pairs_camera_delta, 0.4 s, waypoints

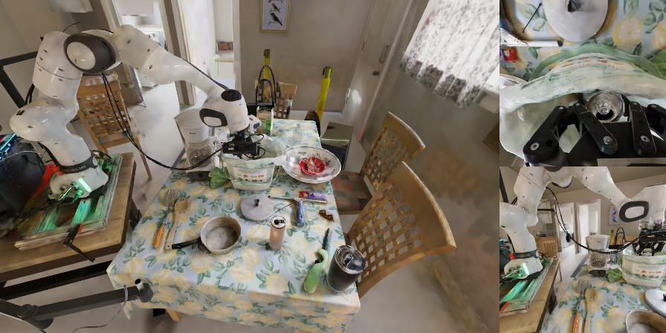R -10 -35 982, 16 61 78, -98 0 20, 56. Camera 778, 0 -79 -62

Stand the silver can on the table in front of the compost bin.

position x=-1 y=-19 z=-15 rotation rx=-0.3 ry=-0.1 rz=+0.3 grip=-39
